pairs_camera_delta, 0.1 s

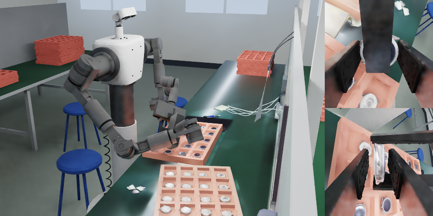R 8 151 1792, -38 29 88, 23 -89 39, 22. L 9 144 1791, -22 89 -39, -90 -34 -27, 40. Camera 888, 0 -94 -34

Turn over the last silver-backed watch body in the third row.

R: position x=+3 y=-1 z=-6 grip=+12 | L: rotation rx=+0.1 ry=+0.0 rz=+0.0 grip=-6
